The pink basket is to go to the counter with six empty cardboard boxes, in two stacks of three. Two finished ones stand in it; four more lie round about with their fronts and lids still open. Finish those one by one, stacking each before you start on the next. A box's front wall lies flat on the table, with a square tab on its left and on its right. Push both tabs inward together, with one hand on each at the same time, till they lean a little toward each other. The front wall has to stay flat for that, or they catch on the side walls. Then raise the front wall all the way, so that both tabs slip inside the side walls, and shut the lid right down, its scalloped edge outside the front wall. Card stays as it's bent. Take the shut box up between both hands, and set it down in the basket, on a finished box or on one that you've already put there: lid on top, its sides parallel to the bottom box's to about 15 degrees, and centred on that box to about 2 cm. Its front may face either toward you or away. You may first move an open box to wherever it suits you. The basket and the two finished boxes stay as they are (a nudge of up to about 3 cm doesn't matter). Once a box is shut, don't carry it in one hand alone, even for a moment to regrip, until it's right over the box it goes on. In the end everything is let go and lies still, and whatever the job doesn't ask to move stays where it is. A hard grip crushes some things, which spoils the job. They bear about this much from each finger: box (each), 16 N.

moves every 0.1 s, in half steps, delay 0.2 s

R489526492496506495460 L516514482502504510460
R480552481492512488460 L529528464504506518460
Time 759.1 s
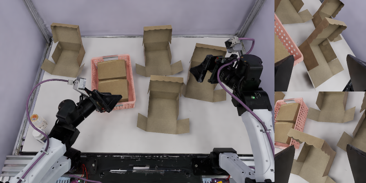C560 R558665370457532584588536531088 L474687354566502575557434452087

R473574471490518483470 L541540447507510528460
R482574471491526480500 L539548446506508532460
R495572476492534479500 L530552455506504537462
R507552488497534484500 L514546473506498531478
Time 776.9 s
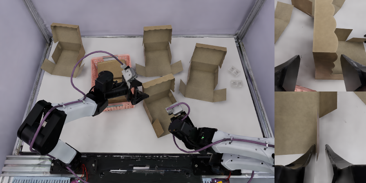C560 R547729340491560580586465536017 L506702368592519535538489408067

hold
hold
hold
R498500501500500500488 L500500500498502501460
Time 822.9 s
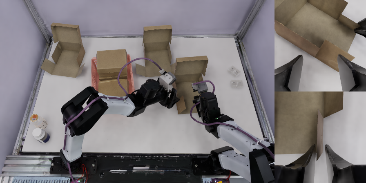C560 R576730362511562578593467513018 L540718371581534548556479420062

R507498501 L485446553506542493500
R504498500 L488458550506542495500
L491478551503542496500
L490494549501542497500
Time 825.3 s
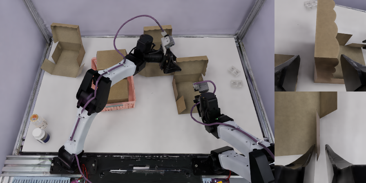C560 R577729362514560579593466509018 L547701402598517508512481402067

L497510493
L497506495
L499504498
L499504498
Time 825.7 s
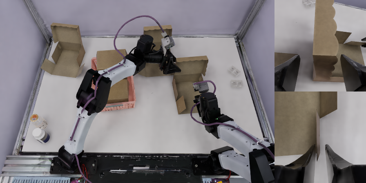C560 R577729362514560579593466509018 L546702401598519507511481402067

hold
hold
hold
hold
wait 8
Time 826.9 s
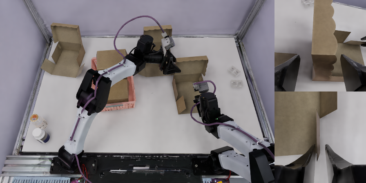C560 R577729362514560579593466509018 L546702401598519506510481402067

hold
hold
R500500500500498500487 L501498502500500500460
R500500500500498500487 L501498502500500500460
R500500500500498500493 L501498502500500500467
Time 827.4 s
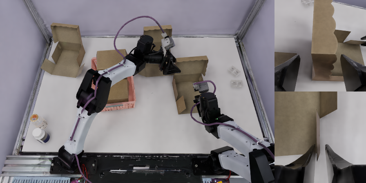C560 R577729362514560579593466509015 L546702401598519506510481402062

L501498502500500500494
hold
hold
hold
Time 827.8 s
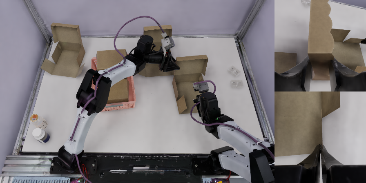C560 R577729362513560579594466510002 L546702401598519506510481402027

R498496510491496500500 L501498502500500500506
R495488522484494499500
R494480534473490499500
R492468548469486499500
R490466553466482503500
R489470552462480505500
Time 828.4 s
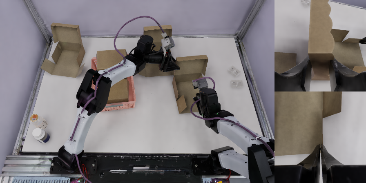C560 R577729365512568572593467516002 L546702401598519506510481402027

R488482545461482505500
R490490540461482505500
R491496528467486505500
R493498519473488504500
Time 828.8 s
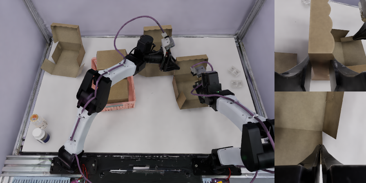C560 R576725373505578562592473527002 L546702401598519506510481402027

R494498507481492502518
R498498501487494502518
R498496501492498502513
R501490506
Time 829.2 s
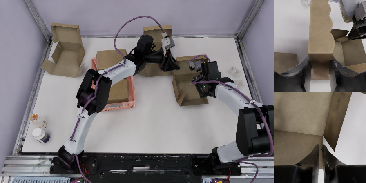C560 R575726376501585552591478534013 L546702401598519506510481402027

R501488511
R502486513
R502488513
R499480479508506507500
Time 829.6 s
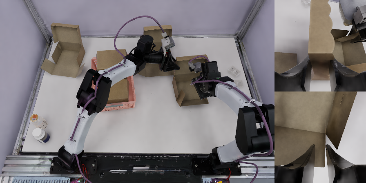C560 R575726375500587550591480535020 L546702401598519506510480402027

R497474446514514516500
R496478416521518521500
R493490401524522526500
R491506411521522526500
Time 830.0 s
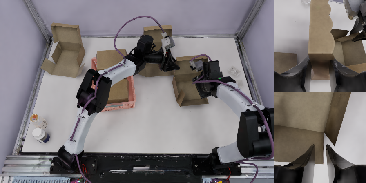C560 R575722373499585553592481533020 L546702401598519506510480402027

R484534424520524528500
R479552432521526530500
R480552448517522527500
R472556478518520525500
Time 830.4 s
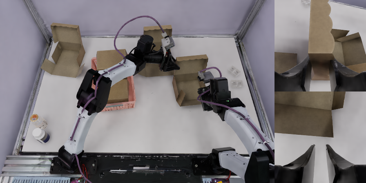C560 R575722359496578563597487522020 L546702401598519506510480402027

R466558507523520525500
R463546539518516520500
R472524562515514513500
R479478592515512508500
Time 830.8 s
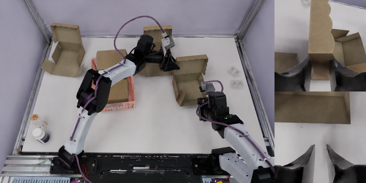C560 R570733352491573567599498515020 L546702401598519506510480402027

R479446605520510506500
R481434613522508505500
R486446606522508505500
R490476587512506503500
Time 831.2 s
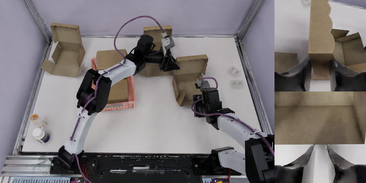C560 R568733362492575566599500512020 L546702401598519506510480402027

R493492574510506502500
R495488555510504502500
R498482543512504503500
R501480526512504503500
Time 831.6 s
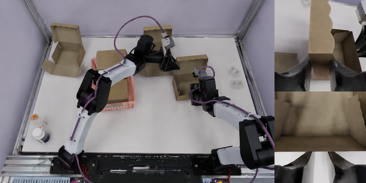C560 R565731373492573568599500512020 L546702401598519506510480402027

R500478524512504503500
R502470504512504503500 L500500491511500499500
R503460483512504503500 L501498484521500501500
R507444459512502503500 L501500475534500502500
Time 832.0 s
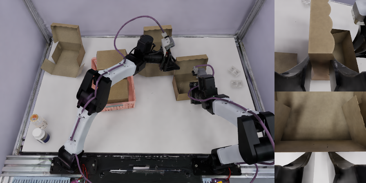C560 R565732375492573567599500512020 L546702401598519506510481402027

R511438435509500500500 L502500466542500504500
R512464428 L502500468539500504500
R514476431489492496486 L502502471542498504500
R516480441480486496486 L502504471544498504500
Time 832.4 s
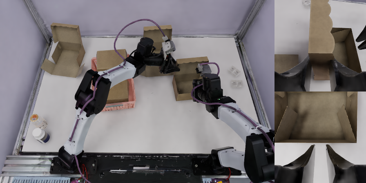C560 R566718373490564576599501512020 L546702398598519508509494401027

R515478453480482496491 L500504471541498503500
R511444473490476498500 L500506471544498504500
R507428481495472498500 L500506471544498504500
R503436483493472499500 L501506473541496503500
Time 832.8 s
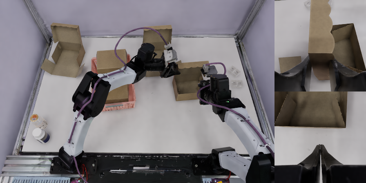C560 R569712367489567573599501514002 L547703394598519511508513401027

R501436493493464499500 L500510471546496503500
R498442501491458500500 L499512470548496504500
R496466500491464500500 L499510474539496504500
R488486512491462500500 L500512476539496504500
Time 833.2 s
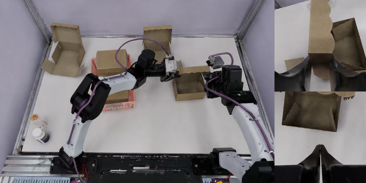C560 R572699368481566573597500525002 L547705391597518514507533406027

R482506517491460500500 L498512477538498502500
R484508527492462502500 L498514477538498502500
R488506530496468502500 L496512478534498502500
R484502523499472503500 L498510481528496502500
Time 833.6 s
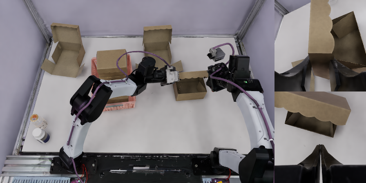C560 R572695373471569567592501539002 L548707388597516517507551414027

R484500518501474502500 L496508482522496500500
R485500516501478502500 L497506484518498500500
R488502512499482503500 L496506486516498501500
R489504510499484503500 L494504487516498501500
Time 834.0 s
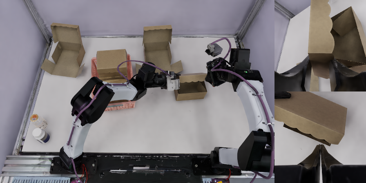C560 R572695378464569563587501549002 L548709386597515519506562422027

R489502510499484503500 L494506487515496499500
R488504508499484503500 L494506487515496499500
R488502503499488503500 L495502489511496499500
R488502499499490503500 L494500492506498499500
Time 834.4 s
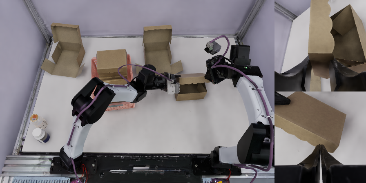C560 R572695381461569561584501554002 L548710385597515520505567426027

R490500494499494503500 L495500494
R490500494497494504500 L495500494
R490502494497494504500 L495500494
R490502494497494504500 L495498494
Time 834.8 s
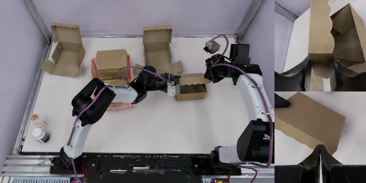C560 R572696382459569560583500556002 L548710384597515520505569428027

R492502493 L496498495
R495502494 L496496497
R496502497 L496496497
L497496499
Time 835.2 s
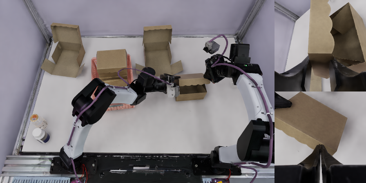C560 R571695381457569559582502557002 L548711384597513521505570429027

hold
hold
hold
hold
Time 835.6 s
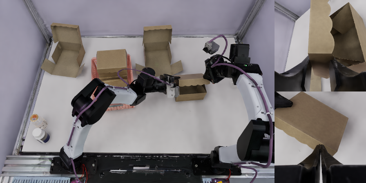C560 R570696381457569558581503558002 L547711384597514521505570429027

hold
hold
hold
L501498502500498500517
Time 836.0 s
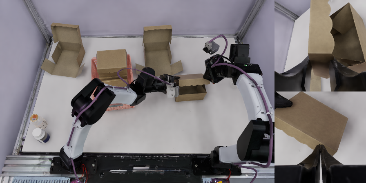C560 R570696381457569558581503558002 L547710383597514521505570429027

L501498502500500500517
L501496502502500499514
L503492501
L504490503
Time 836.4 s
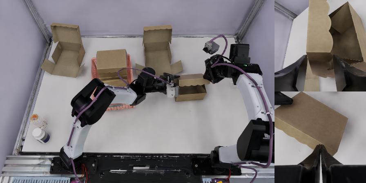C560 R570696381457569558581503558002 L547711383597515521505569427043

L504490503
L502490504
R501504506 L473486499
R500508513 L444484498503498496500
R500512518 L420482496
R500520529 L425482500495494494500
R498524538 L439486502485490492500
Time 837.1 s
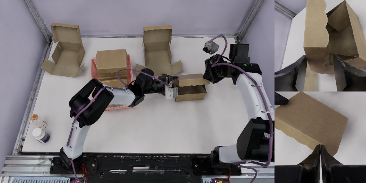C560 R570697382456570557581503558002 L543711382596516522505568427043

R500544529506502499500 L465502497473486489500
R501560515506504499500 L479516492464482488500
R502576495506504499500 L486522498459476488500
R501590479 L489522501456474487500
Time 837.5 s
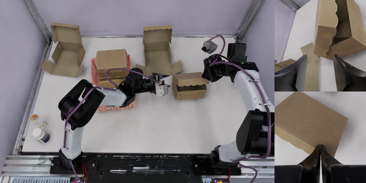C560 R571701386456569557581503558002 L534709382595514526512563423043

R501586479 L494520501456472487500
R502578486506502499500 L496520500456472486500
R501562493508502498500 L496522500456470486500
R502550499506502499500 L496526500456470486500
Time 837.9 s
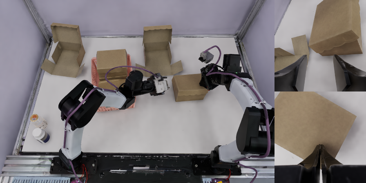C560 R571715382456570556581505558002 L533712382593516534524546415043

R501538502 L496526502456468487500
R502534499 L496528502455470488500
R501534493 L495532503455470488500
R501534488 L495536503453470489500
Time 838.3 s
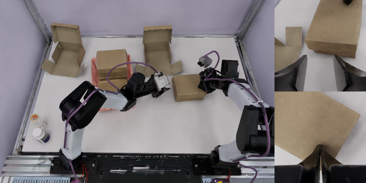C560 R571719383456568559581502558002 L533714382588518543538527412043

R504516476 L496538502451468490500
R508498465493502499500 L499540503451470490500
R517482465490506507500 L502538504452470492500
R524466471487508515500 L503534507454470491500
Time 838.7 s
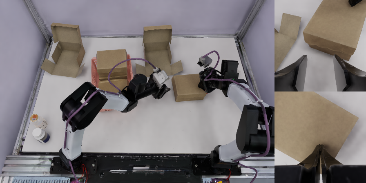C560 R571719384456567560581501558002 L533717382583522551551507414043

R541458487486510527500 L505530511454468491462
R550456503484510536500 L508528512453468489462
R560486505480508543500 L507530510454470491474
R561518502476506547500 L507534510455472490500
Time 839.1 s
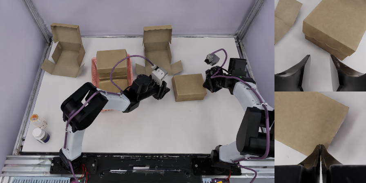C560 R577714383456567560584508553002 L533720382577529556562487422017

R536530492479502539500 L506536508464478495500
R520540495482500542500 L507540506463478496500
R509544500487502542500 L510544506460476495500
R499560507488504545500 L510546506457474494500
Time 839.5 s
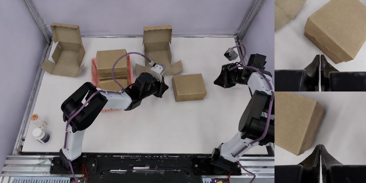C560 R590716386450564558586528543002 L533720383572535560569470434001

R492576506486508546500 L508550507455472495500
R483556506491506537500 L505550506462478498500
R462548509493506537500 L505550506464480499500
R451542508492508535500 L507548506467482500500
